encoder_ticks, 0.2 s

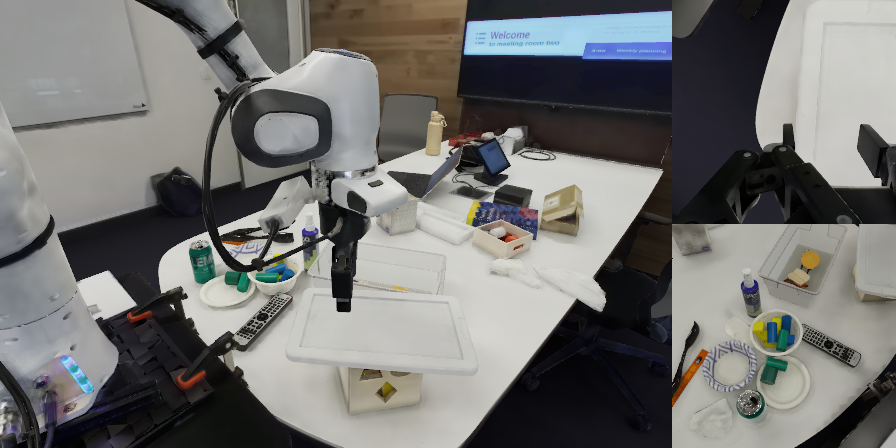R joints -4 -1 -33 -151 -3 150 16, 345 -258 280, 0 0 -100, 79 61 0, 51. Camera 0 -570 635, 65 62 -44, 69 -73 -1
1999,2037,1672,333,2016,3758,2235,51

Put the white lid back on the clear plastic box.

2001,2072,1674,346,2052,3774,2206,50
